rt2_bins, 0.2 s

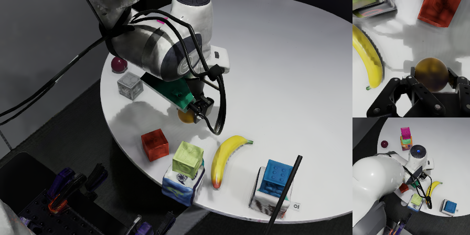R 515 -30 72, 3 1 -100, 16 99 2, 60. Camera 17 -341 754, 53 37 -77, 58 -82 0

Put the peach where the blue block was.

0 142 130 122 127 128 136 199
